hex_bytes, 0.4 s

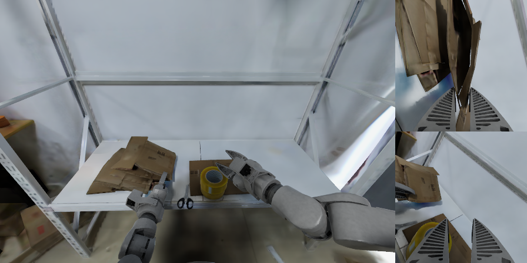R 110 433 478, -39 31 87, 62 -61 49, 54. L -155 595 524, 3 25 97, 33 -92 23, 31. Base. Camera 673, 1 54 84, 100 -1 0

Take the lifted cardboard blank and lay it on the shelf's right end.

8008008008008008008D775AA7F7BA7684BC78EFFF800800800
